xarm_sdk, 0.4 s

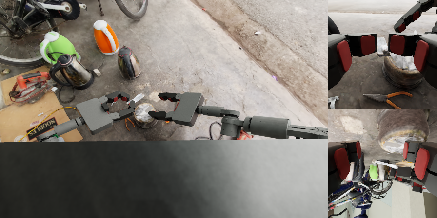R 553 37 115, 36 74 -57, -90 44 1, 106. L 571 179 155, 57 -75 -34, -81 -59 -5, 2. Base. Camera 139 1 979, 41 -1 -91, -1 -100 0
right.set_servo_cartesian([552.9, 37.0, 114.6, 179.3, 55.1, -116.9])
right.set_gripper_position(850)
left.set_servo_cartesian([571.2, 179.3, 155.2, -172.4, -70.0, -61.0])
left.set_gripper_position(18)
base.move(0.0, 0.0, 0.0)

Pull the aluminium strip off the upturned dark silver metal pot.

right.set_servo_cartesian([550.2, 31.4, 118.1, 179.1, 55.1, -117.0])
left.set_servo_cartesian([587.9, 190.9, 148.7, -173.2, -68.3, -59.8])
left.set_gripper_position(0)
